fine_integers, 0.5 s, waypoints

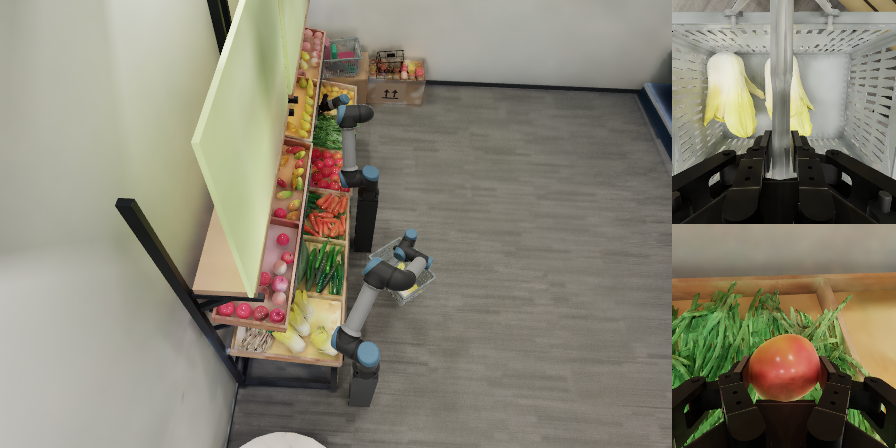R 414 -1232 477, 76 -21 -62, -19 -98 9, 57. L -238 -105 276, 0 0 -100, 61 -79 0, 17. Camera 146 1296 2679, 2 -56 -83, -100 -5 1
41440,-123182,47659,26748,-2034,12827,5685,-23755,-10516,27599,29733,10123,59,1725

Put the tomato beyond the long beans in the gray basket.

28044,-102683,44513,27502,-2766,11074,1725,-23760,-10519,27597,29733,10121,56,29
